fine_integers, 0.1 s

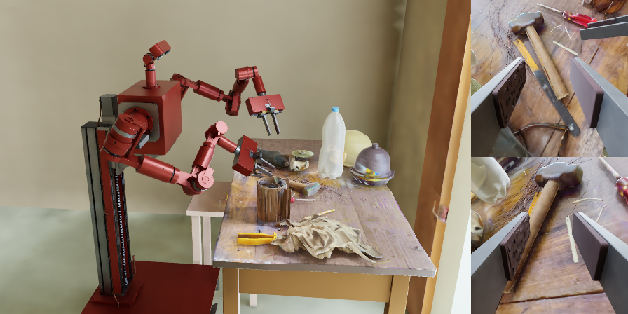R 475 67 102, 79 23 -57, -7 -89 -45, 36. L 480 224 225, 33 -51 -79, -84 -55 0, 37. Camera 529 -1772 832, -10 93 -34, 99 11 0
47530,6671,10172,-24523,3757,-11828,3558,48023,22408,22515,23872,-12935,8056,3720

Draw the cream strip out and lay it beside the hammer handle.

done
